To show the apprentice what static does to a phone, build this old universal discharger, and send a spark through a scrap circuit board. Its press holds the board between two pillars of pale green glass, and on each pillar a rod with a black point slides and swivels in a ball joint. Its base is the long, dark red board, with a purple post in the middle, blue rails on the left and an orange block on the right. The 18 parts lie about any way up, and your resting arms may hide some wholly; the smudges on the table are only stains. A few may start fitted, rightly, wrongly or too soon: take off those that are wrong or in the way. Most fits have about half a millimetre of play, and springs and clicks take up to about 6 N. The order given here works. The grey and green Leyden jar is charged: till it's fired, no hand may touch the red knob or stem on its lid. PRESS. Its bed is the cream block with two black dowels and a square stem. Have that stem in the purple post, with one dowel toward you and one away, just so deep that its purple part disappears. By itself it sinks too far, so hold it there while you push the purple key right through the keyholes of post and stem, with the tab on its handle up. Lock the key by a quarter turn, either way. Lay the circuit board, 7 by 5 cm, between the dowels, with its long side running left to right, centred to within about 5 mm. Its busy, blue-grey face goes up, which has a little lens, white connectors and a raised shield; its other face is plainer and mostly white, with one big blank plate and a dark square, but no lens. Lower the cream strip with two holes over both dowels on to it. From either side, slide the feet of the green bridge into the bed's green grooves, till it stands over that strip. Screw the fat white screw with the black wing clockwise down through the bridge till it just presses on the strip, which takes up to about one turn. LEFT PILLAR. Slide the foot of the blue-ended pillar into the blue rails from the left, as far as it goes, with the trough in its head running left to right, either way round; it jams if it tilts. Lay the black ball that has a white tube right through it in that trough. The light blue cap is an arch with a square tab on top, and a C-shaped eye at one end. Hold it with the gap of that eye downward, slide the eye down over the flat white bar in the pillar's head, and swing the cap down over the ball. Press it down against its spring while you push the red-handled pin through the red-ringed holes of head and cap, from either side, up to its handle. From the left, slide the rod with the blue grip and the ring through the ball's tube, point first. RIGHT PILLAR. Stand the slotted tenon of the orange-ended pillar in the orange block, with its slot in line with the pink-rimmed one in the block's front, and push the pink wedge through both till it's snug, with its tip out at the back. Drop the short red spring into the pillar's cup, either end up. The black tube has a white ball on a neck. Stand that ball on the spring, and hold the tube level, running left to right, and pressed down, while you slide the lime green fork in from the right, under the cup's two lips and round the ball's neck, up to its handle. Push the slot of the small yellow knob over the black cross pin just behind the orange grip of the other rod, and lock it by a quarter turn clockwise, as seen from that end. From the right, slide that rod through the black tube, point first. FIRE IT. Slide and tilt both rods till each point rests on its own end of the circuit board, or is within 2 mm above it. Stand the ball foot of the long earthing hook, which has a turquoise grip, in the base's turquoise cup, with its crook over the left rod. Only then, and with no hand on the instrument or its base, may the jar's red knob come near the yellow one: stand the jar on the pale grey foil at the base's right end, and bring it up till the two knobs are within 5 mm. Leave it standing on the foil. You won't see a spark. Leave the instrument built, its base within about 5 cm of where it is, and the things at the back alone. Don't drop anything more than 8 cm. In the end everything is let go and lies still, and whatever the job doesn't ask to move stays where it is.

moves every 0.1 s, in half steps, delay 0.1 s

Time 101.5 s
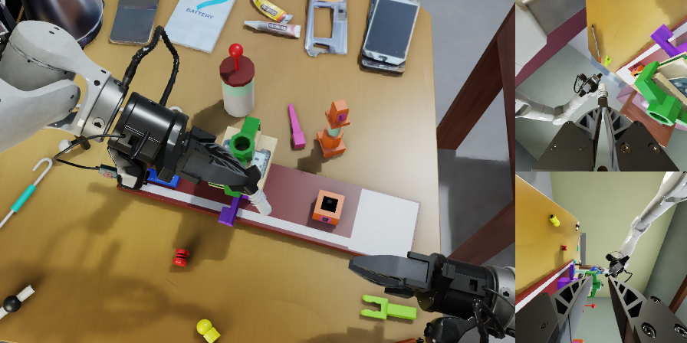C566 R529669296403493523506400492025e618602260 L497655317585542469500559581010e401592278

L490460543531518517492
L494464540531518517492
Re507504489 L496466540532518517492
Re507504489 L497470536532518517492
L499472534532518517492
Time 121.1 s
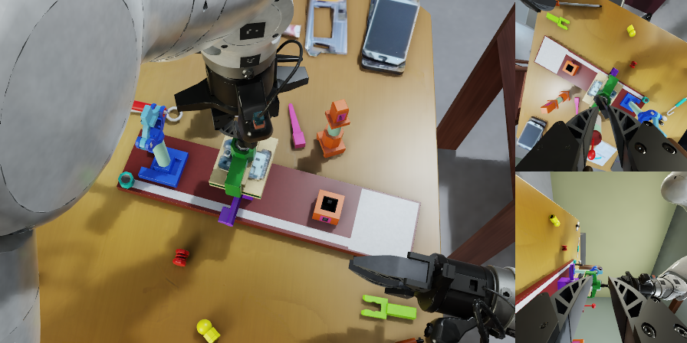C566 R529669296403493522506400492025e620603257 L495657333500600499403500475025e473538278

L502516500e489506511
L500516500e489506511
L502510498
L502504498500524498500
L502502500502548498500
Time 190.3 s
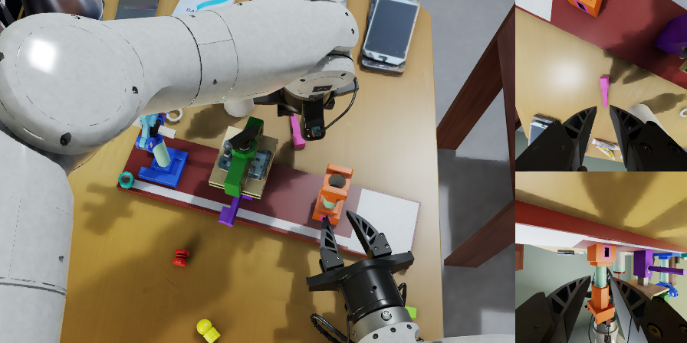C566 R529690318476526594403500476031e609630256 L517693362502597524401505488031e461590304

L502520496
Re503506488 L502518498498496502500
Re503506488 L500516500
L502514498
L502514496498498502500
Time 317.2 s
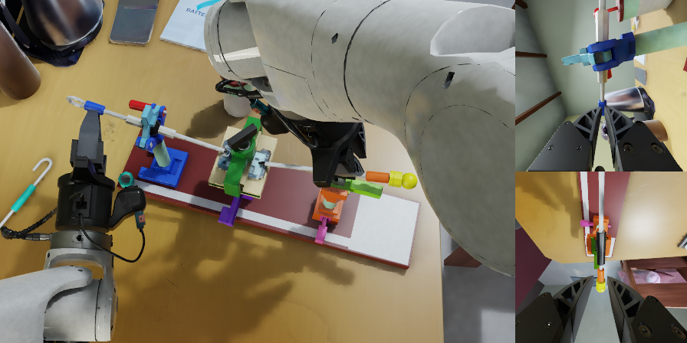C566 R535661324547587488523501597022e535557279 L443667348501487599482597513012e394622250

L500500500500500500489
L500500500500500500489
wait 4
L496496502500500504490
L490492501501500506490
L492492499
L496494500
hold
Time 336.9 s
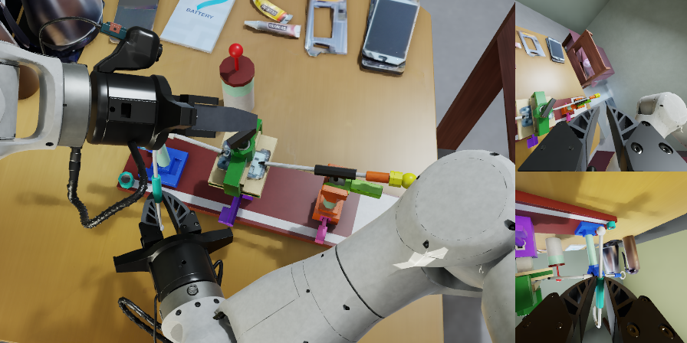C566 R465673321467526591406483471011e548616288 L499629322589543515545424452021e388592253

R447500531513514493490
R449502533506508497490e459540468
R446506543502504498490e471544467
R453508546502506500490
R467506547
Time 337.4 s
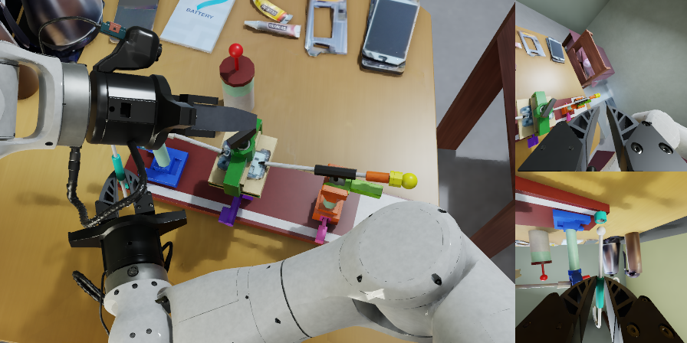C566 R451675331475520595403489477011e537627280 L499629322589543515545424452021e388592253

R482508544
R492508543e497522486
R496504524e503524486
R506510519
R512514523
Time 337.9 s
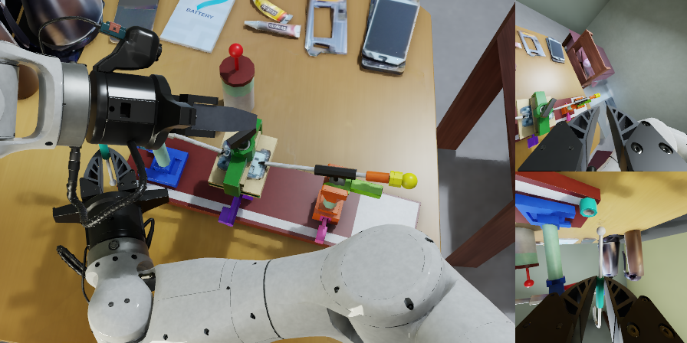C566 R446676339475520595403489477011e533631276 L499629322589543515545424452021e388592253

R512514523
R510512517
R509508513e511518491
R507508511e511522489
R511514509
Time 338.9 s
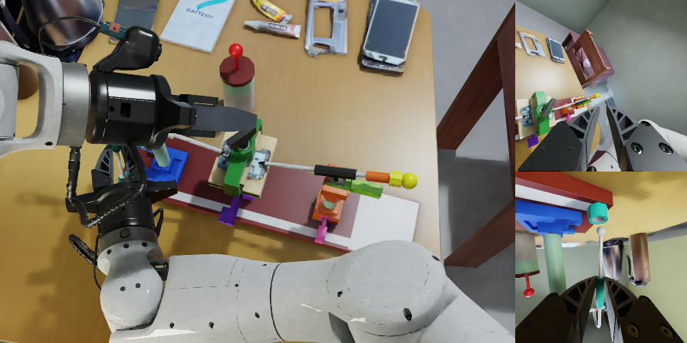C566 R448681343476520595403489478011e534635273 L499629322589543515545424452021e388592253

Re505508494
R506502503
R508502505
R504502502
hold
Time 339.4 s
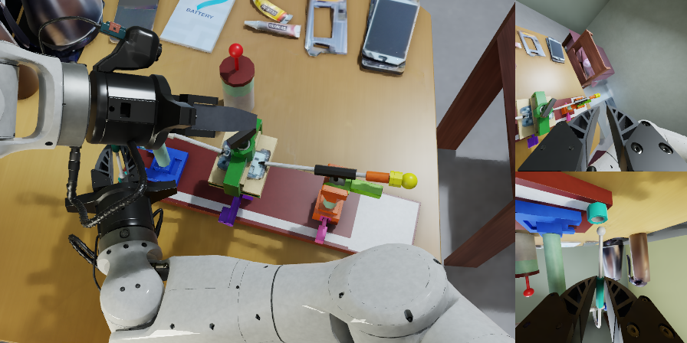C566 R448681343476520595403489478011e534636273 L499629322589543515545424452021e388592253

hold
hold
hold
R502502500500498498490
R504506500502496498490
R502508500
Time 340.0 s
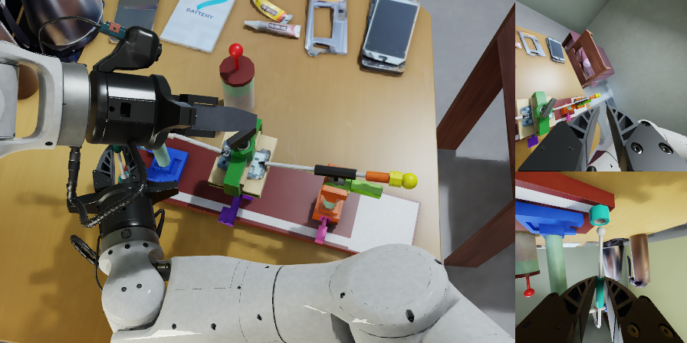C566 R448681343475520595403490477011e534636272 L499629322589543515545424452021e388592253

R500512498
R498510498
R496508498
R496510498e501516486
R498510498e503518486
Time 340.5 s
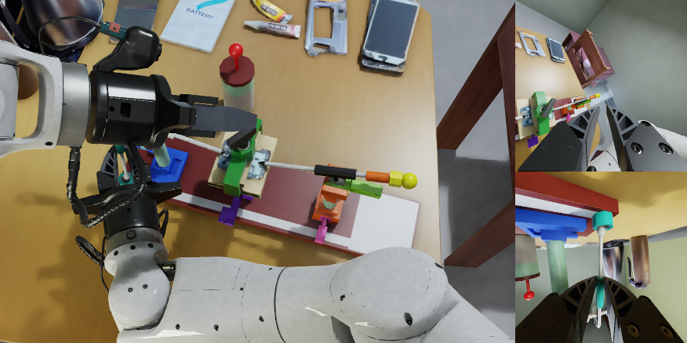C566 R448683344474519595403490476011e534637272 L499629322589543515545424452021e388592253

R504514498
R502512500
R500510500
R500504500
hold
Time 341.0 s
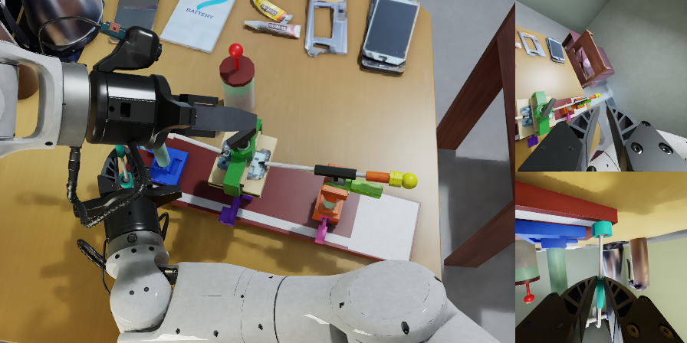C566 R448686343474519595403490476011e534640269 L499629322589543515545424452021e388592253

hold
hold
R500502500498500500515
R500502500498500500515
R500502500500500500512
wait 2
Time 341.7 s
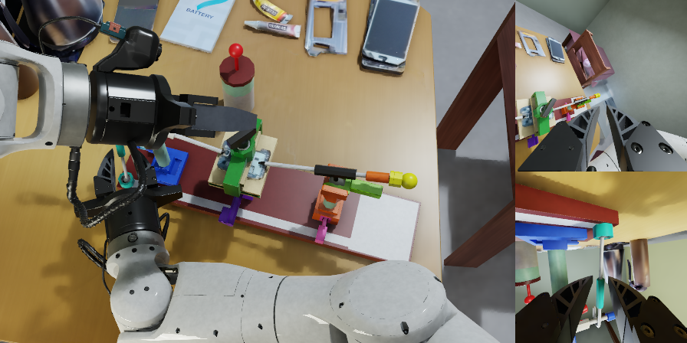C566 R449686344475520595403490476024e534640269 L499629322589543515545424452021e388592253

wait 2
R501496486
R504494474
R512492459
R517490449
R531480451495498506500
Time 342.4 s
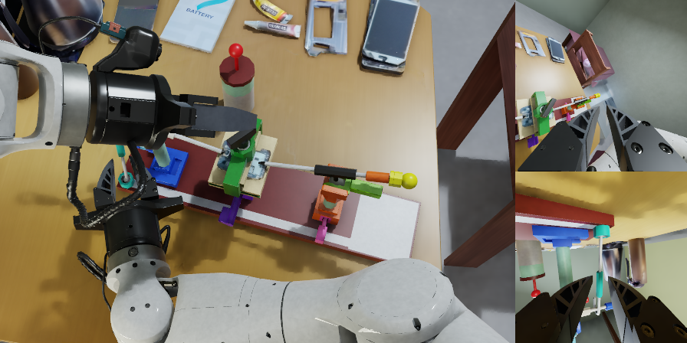C566 R450685337475519595403490477025e538640270 L499629322589543515545424452021e388592253

R546470460491498513500
R540478482493500509500e560512506
R554466485488500517500e580510504
R580454480481500526500
R598442485479502532500
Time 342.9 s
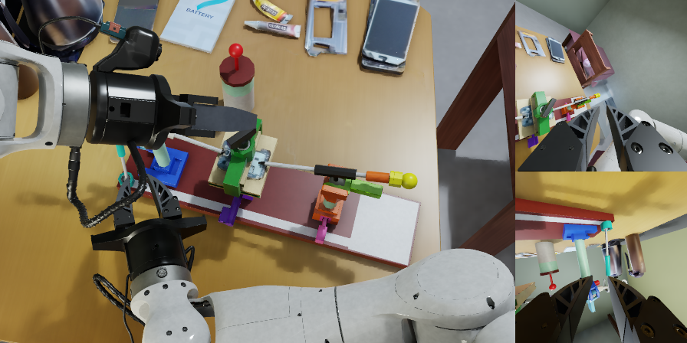C566 R460677328470524592406476476025e554641273 L499629322589543515545424452021e388592253

R594442485479502532500
R588444486479502532500
R588448488477504532500
R583450492477506532500
R579452494477506530500
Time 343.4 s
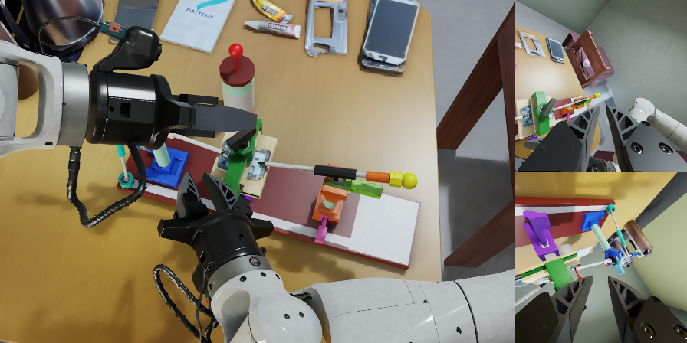C566 R482664324463533587417446485025e583637271 L499629322589543515545424452021e388592253

R573458497477506530537
R570460501479506530537
R568464505477508530523
R564468506477510528505
R557470510477510528500
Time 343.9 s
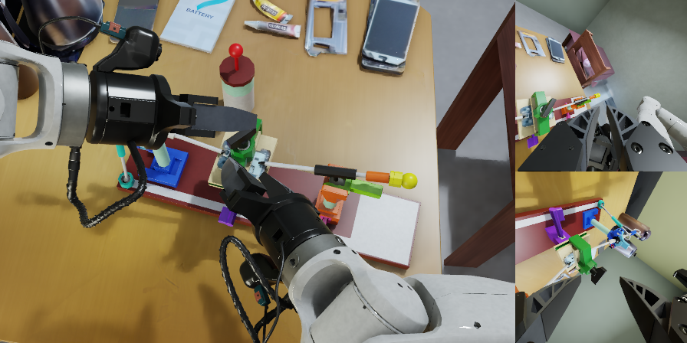C566 R499655322457541581435424503061e604630262 L499629322589543515545424452021e388592253

R553476509475510528500
R551480515477512528500
R547482517477512526500
R540488520475512526500
R536490524475512526500
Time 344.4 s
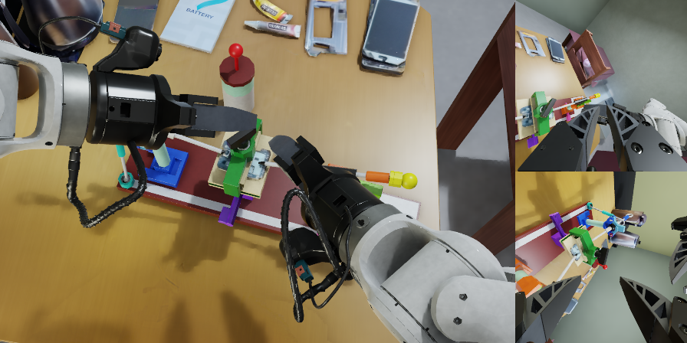C566 R510651324452548574457414527061e614626252 L499629322589543515545424452021e388592253

R532498527476512524500
R529500529476514524500
R523504530474514524500
R521508534474514524500
R512512539474514524500
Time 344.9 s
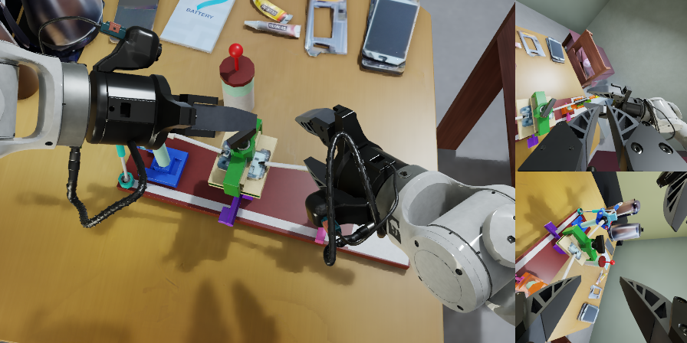C566 R516651330448554567480417552061e616626248 L499629322589543515545424452021e388592253

R506516539472514523500e486510517
R500520540472514523500e482512524
R498522546472516521500
R491528547472516519500
R487530549472514519500
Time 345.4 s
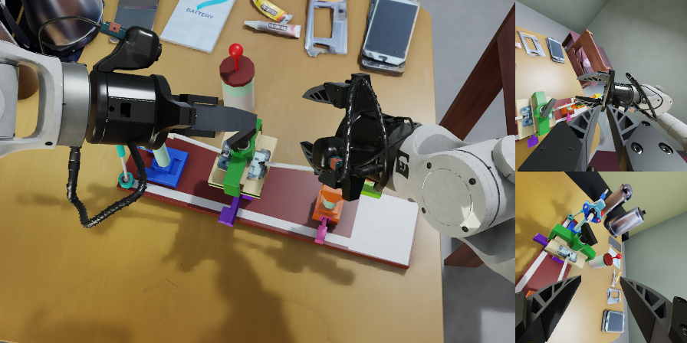C566 R516657339445559559504432573061e611630252 L499629322589543515545424452021e388592253

R481534550470514521500
R479538554468516519500
R475540554470516517500
R471540553472514517500
R478530536481510512500
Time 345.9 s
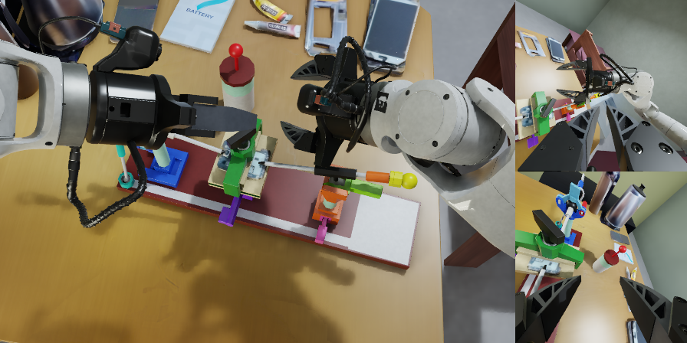C566 R511667352442564550524455586061e600635261 L499629322589543515545424452021e388592253

R478528536481510510500
R472536543477510512500e452498542
R472534541479510510500e452494540
R476534538481510506500
R474534536481508506500
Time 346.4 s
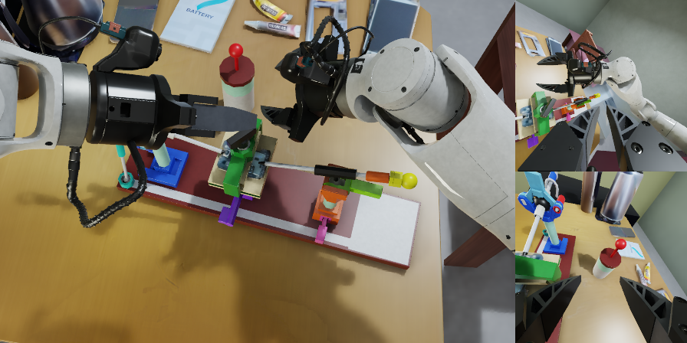C566 R505676362440567543535474590061e588636269 L499629322589543515545424452021e388592253

R475530530483506506500
R478524524487506507500
R482518518489504505500
R487512515492504503500
R489508513494504503500
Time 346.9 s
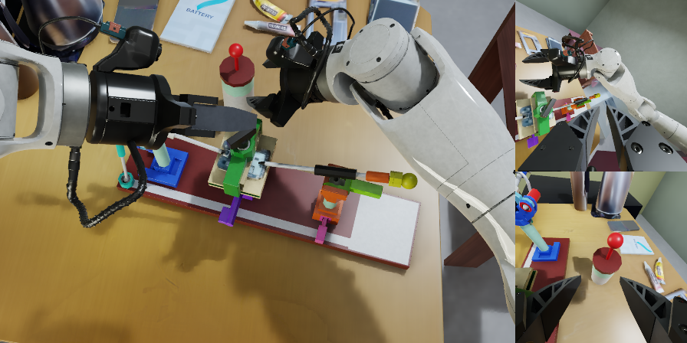C566 R501683368439570538541486590061e578635275 L499629322589543515545424452021e388592253

R489508511494502503500
R491506509
R493504507496502502500
R491506507
R491504507496502504500
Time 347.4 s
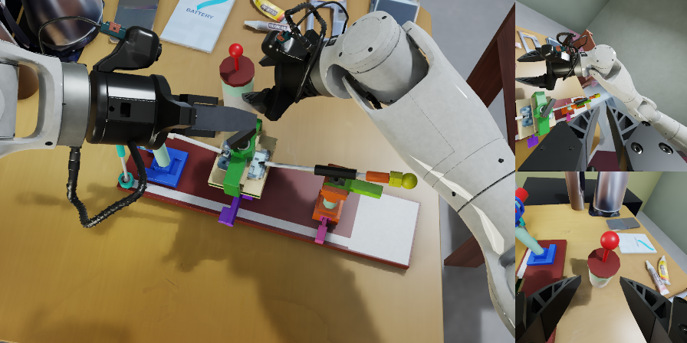C566 R499685371439570537543490590061e574634277 L499629322589543515545424452021e388592253

R491504505
R496502504
R496498502
hold
hold
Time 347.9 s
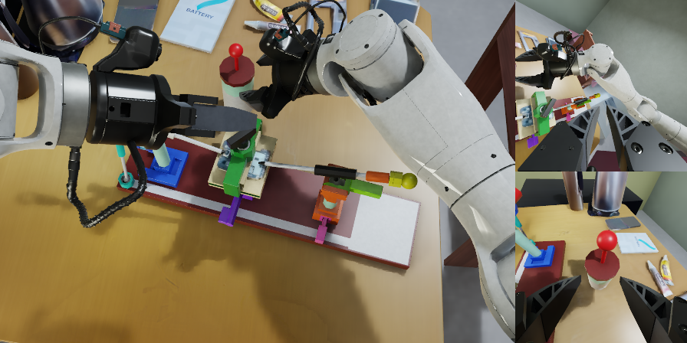C566 R498686372439570536544492590061e572634278 L499629322589543515545424452021e388592253

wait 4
R489510507
R481520512
R479522512
R483520508
R487516507500498498500
R494510503
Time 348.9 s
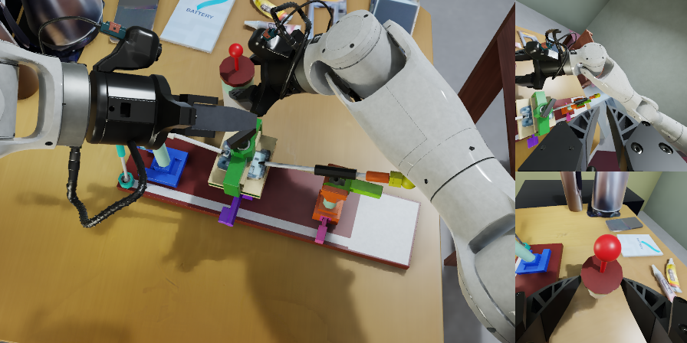C566 R494689374438570536544493590061e566632280 L499629322589543515545424452021e388592253

R496508504
R496510504
R494512501
R494512501
R494510503
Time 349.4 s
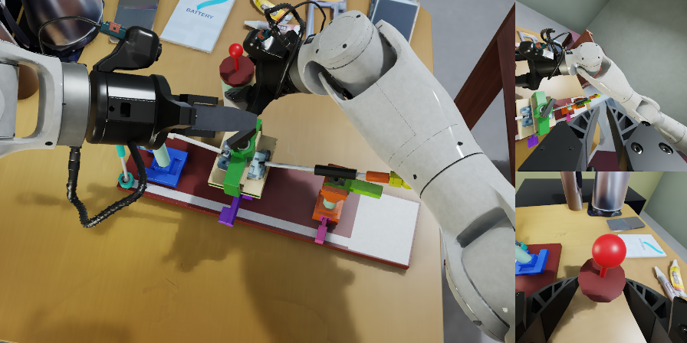C566 R492691375437570535543493590061e563631281 L499629322589543515545424452021e388592253

R496510504
R498506504500500498460
R502504502500500498460
R500502500500500500460
R500502500500500500460
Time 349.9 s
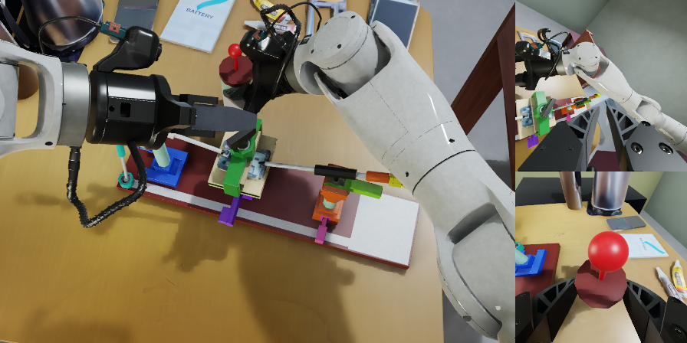C566 R491692376438570535543493590053e561630282 L499629322589543515545424452021e388592253

R502502500500500500460
R502502498
hold
hold
hold
hold
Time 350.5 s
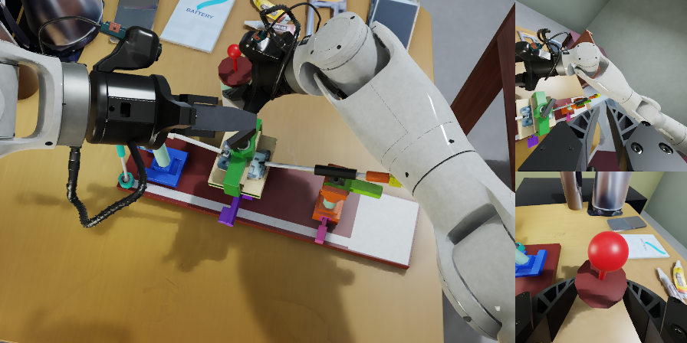C566 R491692375437570535543493590053e561630282 L499629322589543515545424452021e388592253

L509520495502496502500
L513542491504492504500
L518564480503492506500
L520572478503492506500
L523574474502492504500
L516548479
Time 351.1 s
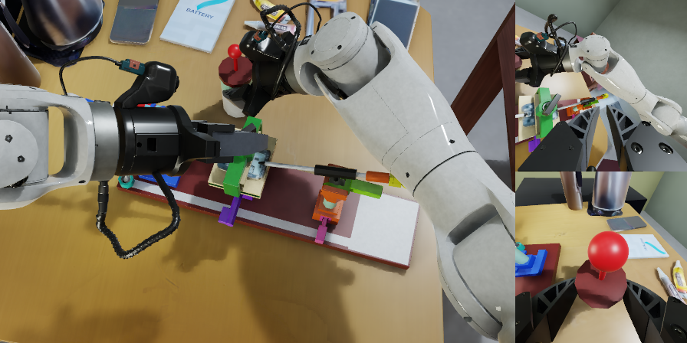C566 R491692375437570535543493590053e561631282 L503641320586545524551428452021e388593253

L516548479500496504479
L520560484505490507479
L525574470503492506491
L516548475
L516548479500496504500
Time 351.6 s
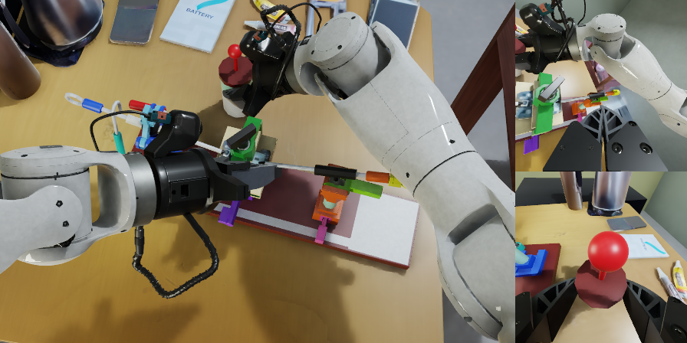C566 R491692375437570535543493590053e561631282 L507654317582547532557432454000e389596256

L520560484504490504500
L525574468502492504500
L516548475e509530513
L516548477500496504500e511534513
L520560482504490504500
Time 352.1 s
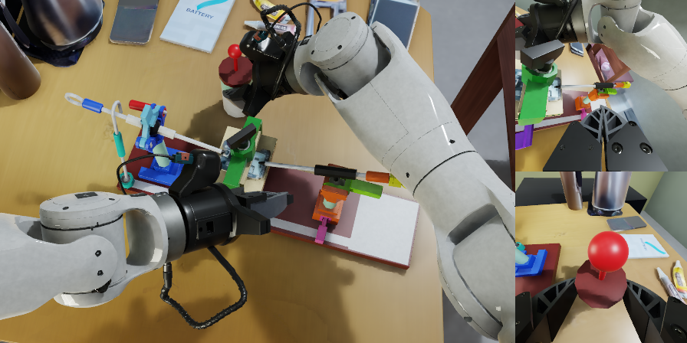C566 R491692375437570535543493590053e561631282 L511666314578548539562436455000e392601261

L525576470502492504500
L516550477
L516550479500496504500
L518560484503490506500
L525574470501490506500
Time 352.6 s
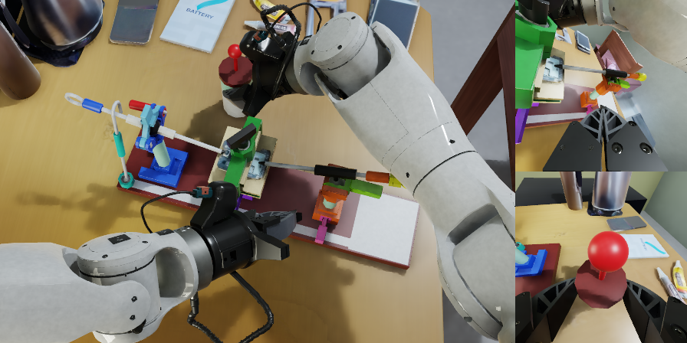C566 R491692375437570535543493590053e561631282 L515679312573549547568440458000e396610267

L518548478
L518548478500496502500e524544504
L515554485504492504500e528552503
L520560476502494504500
L518548480502494502500
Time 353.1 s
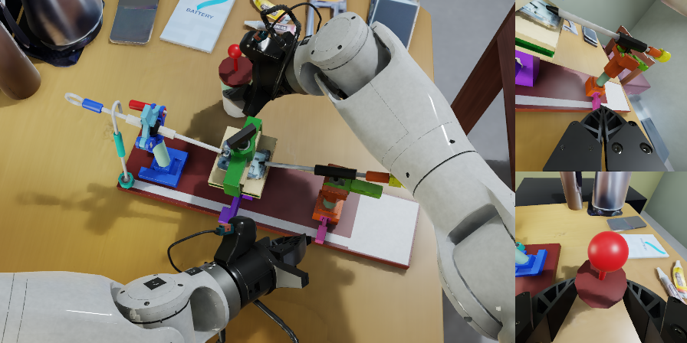C566 R491692375437570535543493590053e561631282 L519693308568550554573444461000e404621271

L509528487
L509524491
L510524501502498502500
L512524499502496502500
L510520497
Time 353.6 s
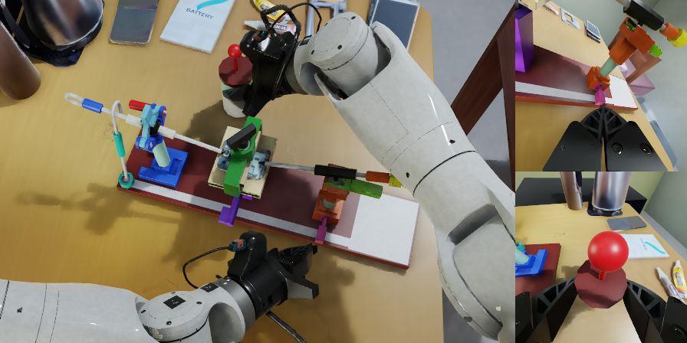C566 R491692375437570535543493590053e561631282 L522700307565551557575445463000e409627272

L508518497
L504512498500498502500
L506506503
L505502509
L505500513
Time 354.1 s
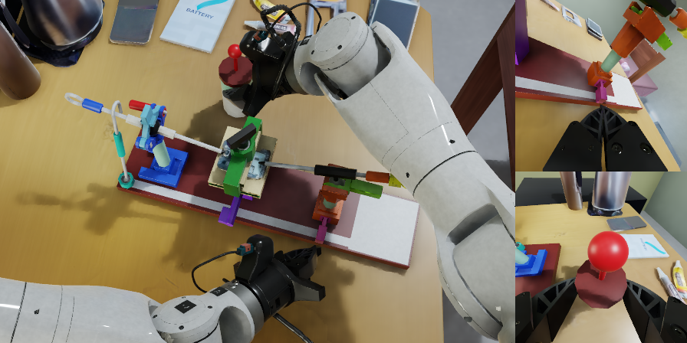C566 R491692375437570535543493590053e561631282 L523703307564551558576446464000e411630273

L503498508
L504498504
hold
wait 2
L502498504
L503498508
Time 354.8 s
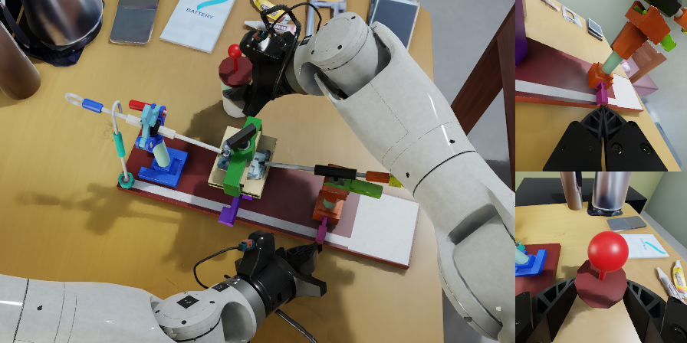C566 R491692375437570535543493590053e561631282 L523703308563551558576446464000e412630273

L505498513
L505498513
L503498512
L503498512
L501498514
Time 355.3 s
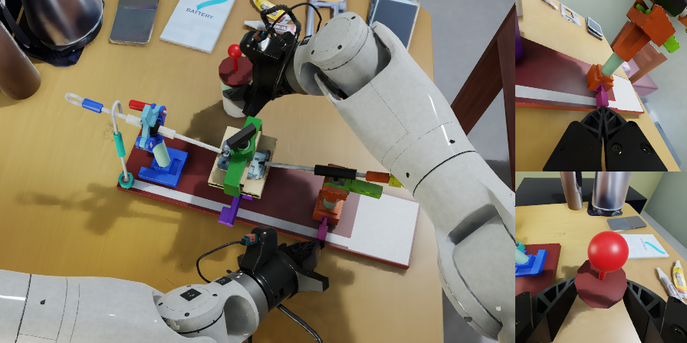C566 R491692375437570535543493590053e561631282 L524703310564552557576446464000e413630274

L501496514
L500500500500500500500
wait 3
R500488500 L497498494
R502476500 L493498485
R515456489500490500490 L487492469
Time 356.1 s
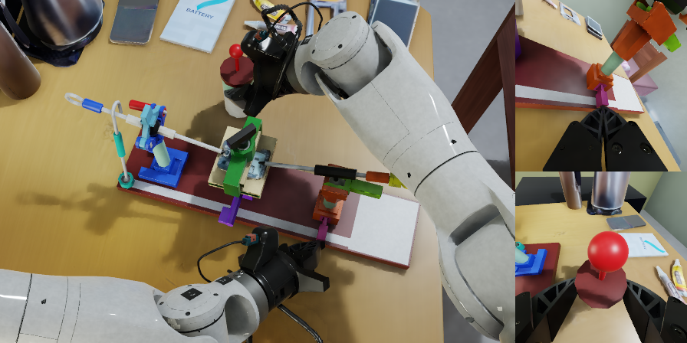C566 R492692375438571535544493590053e562630282 L525703310564552557576446464000e412630274

R526438478500482502490 L480488456
R527446487502486500490 L482490460
R534458481502484502490 L479484466
R537460469500480502490 L475476463
R553458471500482502490 L474472461
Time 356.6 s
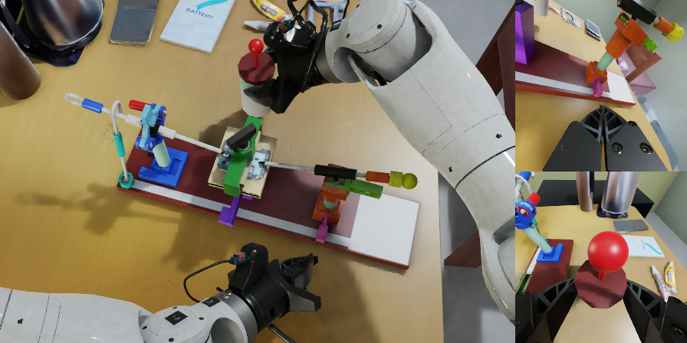C566 R501683370435571526532495594053e573629281 L521699302564551557576446463000e408627271

R530468483502488502490 L482484474
R530474481502488502490 L482482476e478490478
R537470469500482502490 L477474470
R555468467500482502490 L473470463
R534476481502488502490 L482484474
